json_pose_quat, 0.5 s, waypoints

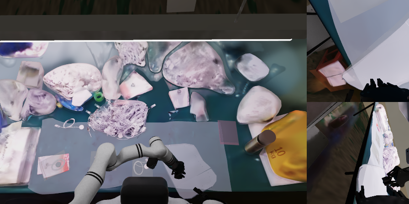R 93 -264 71, 59 63 -51, 48 23 85, 63. L 189 -196 75, -25 -43 -87, 93 -36 -9, 13. Camera 24 -42 1283, 44 0 -90, -1 -100 0
{"right": {"position": [0.093, -0.264, 0.071], "rotation": [0.138, 0.395, 0.773, 0.477], "gripper": 0.063}, "left": {"position": [0.189, -0.196, 0.075], "rotation": [0.109, 0.790, 0.556, -0.235], "gripper": 0.013}}

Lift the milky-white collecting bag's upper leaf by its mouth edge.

{"right": {"gripper": 0.064}, "left": {"position": [0.189, -0.196, 0.065], "rotation": [0.108, 0.790, 0.556, -0.236]}}
